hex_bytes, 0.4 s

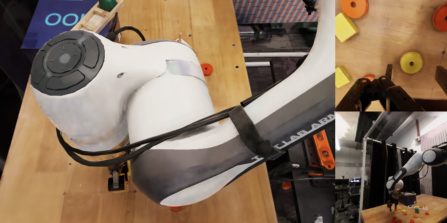R -90 511 136, 1 100 1, 12 0 -99, 59. Camera 552, 0 89 45, 100 0 0

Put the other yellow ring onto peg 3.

80780A8DB80080080046A
